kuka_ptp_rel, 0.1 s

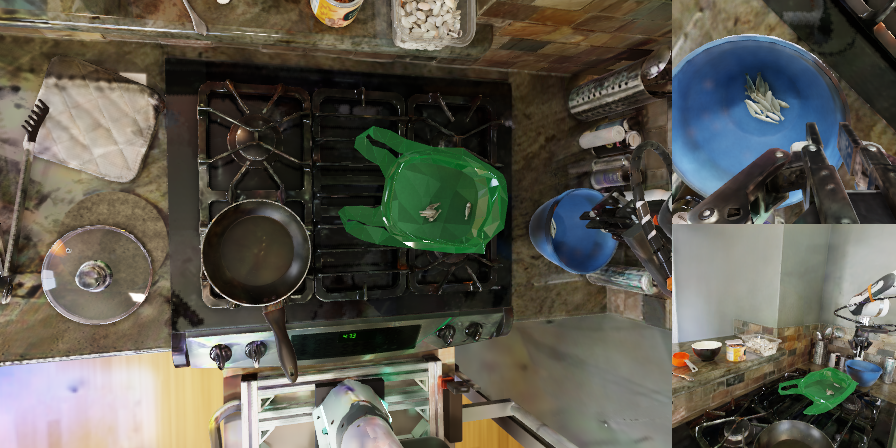R joints -37 17 -9 -102 5 118 -1, 450 -447 175, 0 1 -100, 74 68 1, 20. Camera 452 209 770, -1 -21 -98, 0 -98 21

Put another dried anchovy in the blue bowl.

PTP_REL {A1 1.09, A2 -1.18, A3 0.17, A4 -1.65, A5 -0.20, A6 0.37, A7 2.60}
